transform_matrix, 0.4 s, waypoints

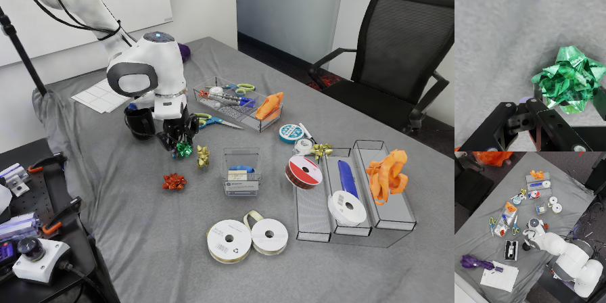R 516 -77 25, 0 0 -100, 99 17 0, 53. Camera 274 -721 606, 39 63 -67, 82 -57 -5
matrix: -0.170 0.985 0.004 0.516 0.985 0.170 0.003 -0.077 0.002 0.005 -1.000 0.025; gripper: 0.053

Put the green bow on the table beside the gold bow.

matrix: -0.170 0.985 0.001 0.517 0.985 0.170 0.004 -0.077 0.004 0.001 -1.000 0.023; gripper: 0.014
